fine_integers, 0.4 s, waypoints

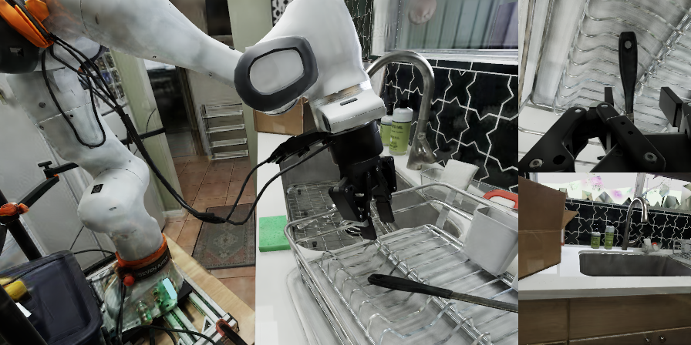R 231 -506 410, -1 -34 -94, 99 -10 3, 50. Camera -113 -626 683, 60 67 -44, 70 -70 -11
23122,-50590,41013,21349,19133,-3533,4956

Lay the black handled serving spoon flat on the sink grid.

23687,-54199,39612,21008,19571,-3786,5013
